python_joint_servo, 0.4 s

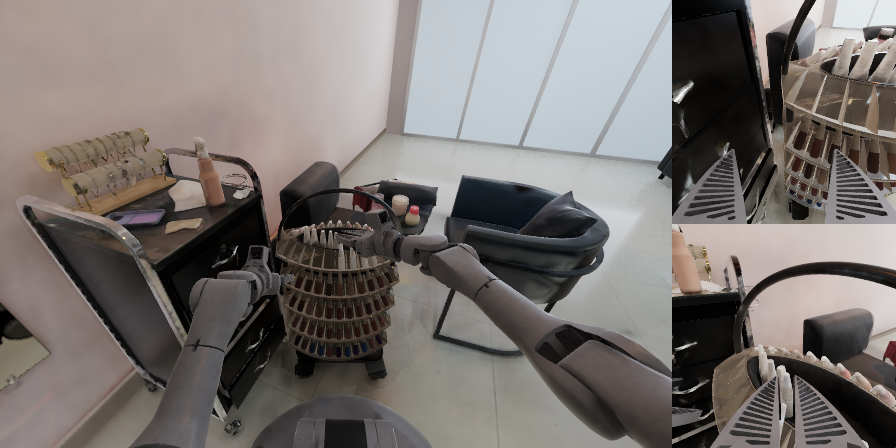R joints -40 -22 -34 -71 28 -19 20, 605 10 793, 70 62 -36, 66 -75 -3, 18. L joints 67 0 0 -103 1 55 1, 516 231 690, 77 2 -64, 1 -100 -1, 119. Base. Camera -115 23 1314, 83 1 -55, 1 -100 1
right.servo_j([-0.698, -0.379, -0.596, -1.247, 0.485, -0.325, 0.350])
right.gripper.move(0.018)
left.servo_j([1.169, -0.008, 0.005, -1.798, 0.012, 0.968, 0.015])
left.gripper.move(0.119)
base.move(0.000, 0.000, 0.000)

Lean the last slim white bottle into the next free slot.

right.servo_j([-0.675, -0.373, -0.612, -1.096, 0.463, -0.137, 0.456])
right.gripper.move(0.019)
